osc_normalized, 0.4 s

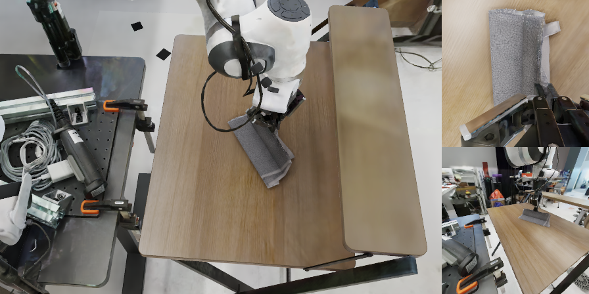R 667 95 70, 3 0 -100, 85 53 3, 9. Camera 601 -453 894, -5 50 -86, 100 9 0

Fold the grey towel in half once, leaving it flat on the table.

[0.000, 0.000, 0.001, 0.000, 0.011, -0.002, 1.00]
